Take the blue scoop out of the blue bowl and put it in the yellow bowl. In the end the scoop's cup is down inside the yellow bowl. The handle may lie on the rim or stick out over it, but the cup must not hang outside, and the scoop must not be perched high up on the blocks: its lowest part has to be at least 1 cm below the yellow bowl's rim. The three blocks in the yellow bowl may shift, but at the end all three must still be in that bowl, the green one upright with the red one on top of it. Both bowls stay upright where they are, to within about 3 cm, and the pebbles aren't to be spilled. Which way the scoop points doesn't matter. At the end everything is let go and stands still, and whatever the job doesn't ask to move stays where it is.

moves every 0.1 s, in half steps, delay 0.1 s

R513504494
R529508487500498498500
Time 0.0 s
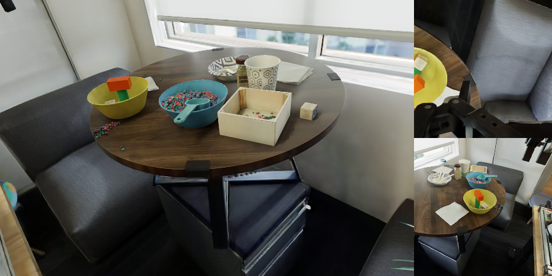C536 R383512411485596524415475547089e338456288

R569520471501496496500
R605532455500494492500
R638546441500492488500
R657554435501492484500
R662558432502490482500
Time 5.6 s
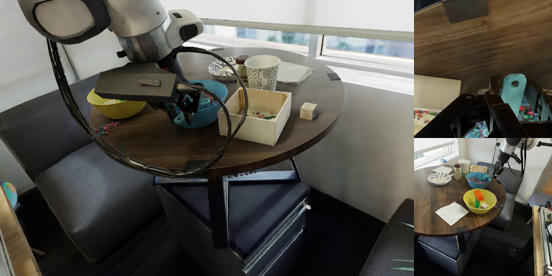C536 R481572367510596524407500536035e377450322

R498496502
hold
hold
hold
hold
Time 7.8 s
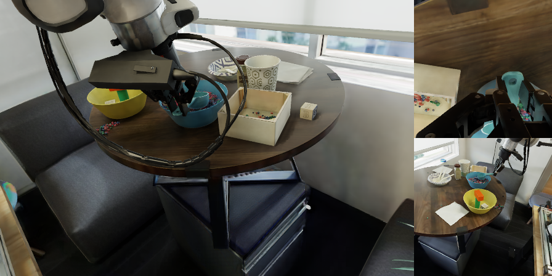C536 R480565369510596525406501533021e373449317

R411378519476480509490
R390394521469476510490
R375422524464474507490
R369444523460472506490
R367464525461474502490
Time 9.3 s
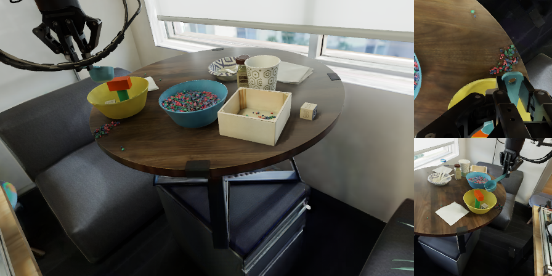C536 R429543387499600498400499497021e352449300

R504496480491508496490
R503494484493506496490
R502494490494504497490
R501496496
hold
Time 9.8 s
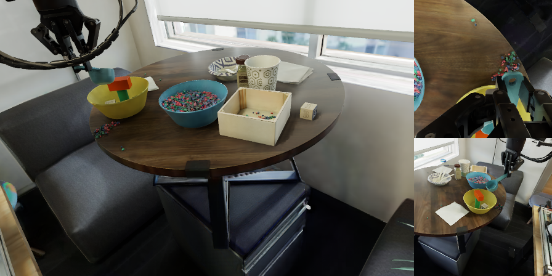C536 R430543385500600495400500500021e351449300

hold
hold
R504500499
hold
hold
hold
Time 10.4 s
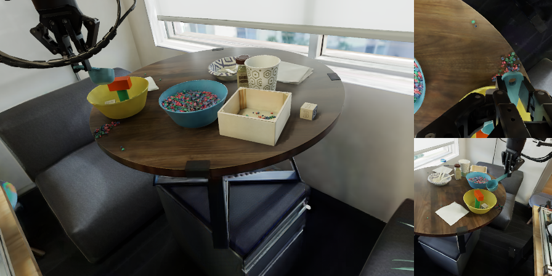C536 R430543384501600494400501500021e351449300

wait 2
R502506502
R502514502
R501536504
R501556504502498500490
R505574507506498499490
R510584510511498498490
R514582513513498498490
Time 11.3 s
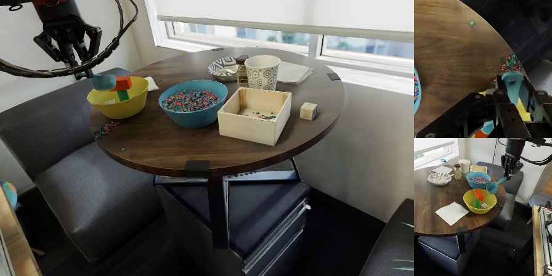C536 R429548384500600494400500500021e352449301

R516576513515498499490
R518566514516498499490
R519560516516498501490
R517554518516498501490
R517550520516498501490
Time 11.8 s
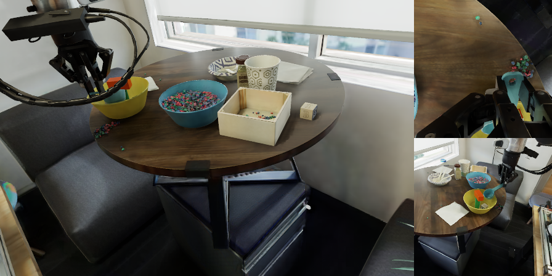C536 R432559385502600498400502500021e355448304

R514544521516498503490
R513540519516498503490
R511532516514498503490
R507528516512500502490
R505522515512500502490
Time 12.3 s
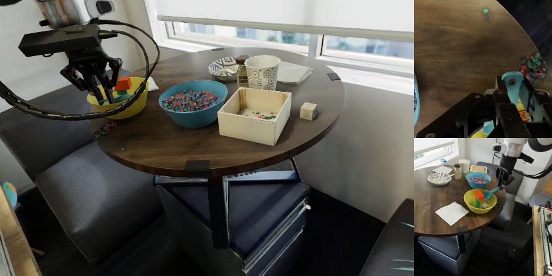C536 R435565386502600503400502500021e358448307

R503520515510500502490
R501516515510498502527
R499516514510498502527
R497514514510498502527
R498514512508500502519
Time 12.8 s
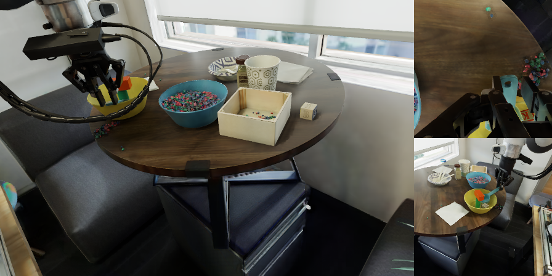C536 R436566387502600504400502500033e358448308

R498514512508500502510
R498512512508500502500
R496512509508500502500
R496508507
R497504504
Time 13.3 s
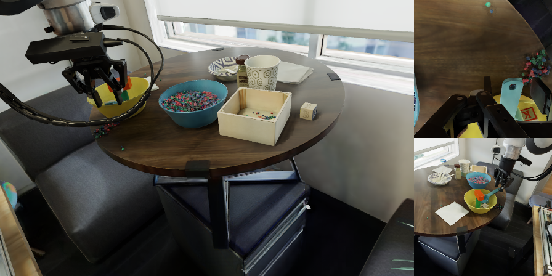C536 R436567388501600507400501500048e359448308

hold
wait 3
R500482500
R500466498
R501428494500500500515
R500390488498500500515
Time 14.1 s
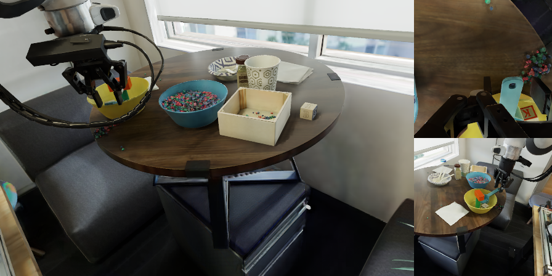C536 R436567388501600509400501500049e359448307

R498360479498500502532
R498346471496500501522
R498368469496500499525
R498396469494500499520
R500438471492500498511
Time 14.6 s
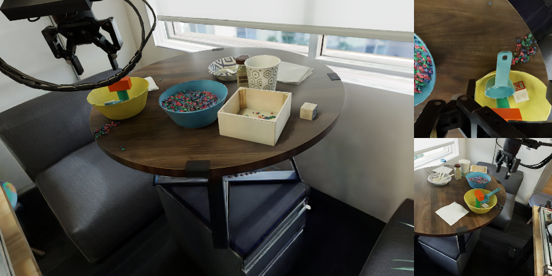C536 R436546388500599511400500499082e353450299

R501468474490500498500
R502484478490500498500
R502490478490500498500
R502490478490500498500
R502490478490500498500
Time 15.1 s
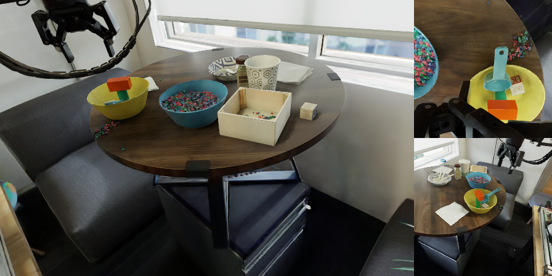C536 R436541387500599512400500499088e352450296

R504490480490500498500
R505490487494502499500
R504494493
hold
hold
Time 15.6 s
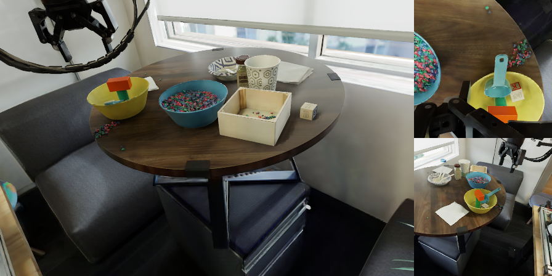C536 R436540384501600508400501499088e351450297

hold
hold
hold
hold
hold
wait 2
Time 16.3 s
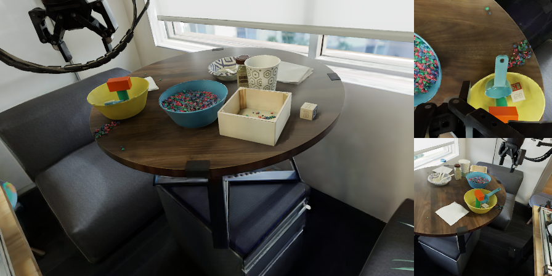C536 R436540384501600508400501500088e350450297

hold
hold
hold
hold
hold
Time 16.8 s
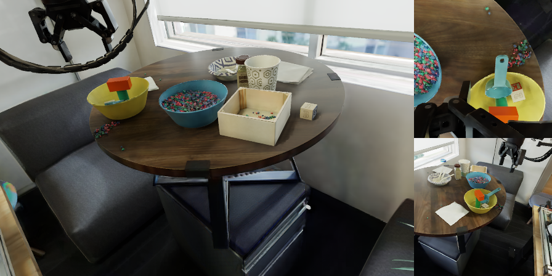C536 R436540384501600508400501500088e350450297

hold
hold
hold
hold
hold
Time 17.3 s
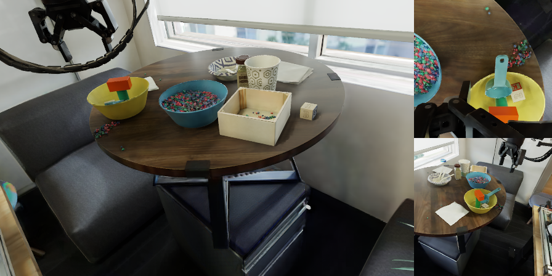C536 R436540384501600508400501500088e350450297

hold
hold
hold
hold
hold
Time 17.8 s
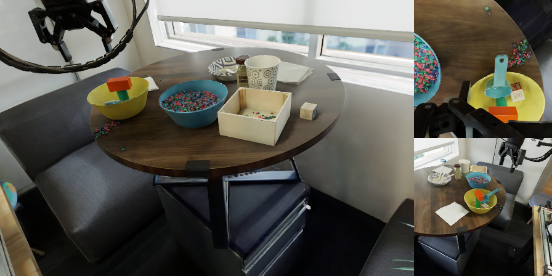C536 R436540384501600508400501500088e350450297

done
